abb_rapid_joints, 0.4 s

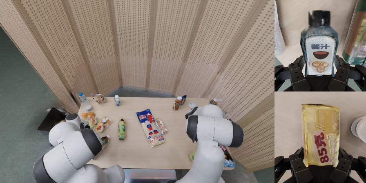R joints 11 22 -33 -137 27 154 -114, 448 -454 51, 1 0 -100, 41 -91 0, 68. L joints 31 -1 9 -153 17 147 6, 292 515 104, -16 8 -98, -45 -90 0, 63. Camera -62 63 1157, 65 2 -76, 2 -100 0
T_ROB_R: MoveAbsJ [11.4,21.8,-33.0,-137.5,27.3,153.5,-113.7], vmax, fine, tool0;
T_ROB_R: g_MoveTo 68.0;
T_ROB_L: MoveAbsJ [30.5,-1.1,8.8,-153.4,17.4,147.0,5.8], vmax, fine, tool0;
T_ROB_L: g_MoveTo 63.1;

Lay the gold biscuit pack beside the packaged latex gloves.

T_ROB_R: MoveAbsJ [16.4,14.7,-37.9,-141.0,19.5,151.3,-107.0], vmax, fine, tool0;
T_ROB_L: g_MoveTo 24.7;
